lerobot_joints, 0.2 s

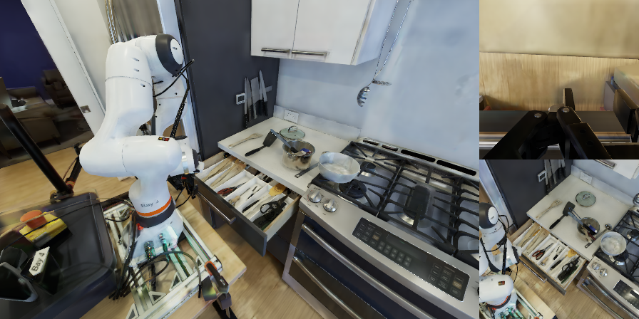R joints 53 34 -15 -163 -32 196 68, 194 198 -92, -4 -4 -100, -7 100 -3, 41. Camera -38 -511 634, 51 63 -58, 77 -64 -2
{"j1.pos": 53.4, "j2.pos": 34.4, "j3.pos": -14.8, "j4.pos": -162.6, "j5.pos": -32.5, "j6.pos": 196.3, "j7.pos": 68.4, "grip.pos": 47}

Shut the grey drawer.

{"j1.pos": 53.3, "j2.pos": 34.5, "j3.pos": -14.8, "j4.pos": -162.4, "j5.pos": -32.8, "j6.pos": 196.3, "j7.pos": 68.6, "grip.pos": 47}
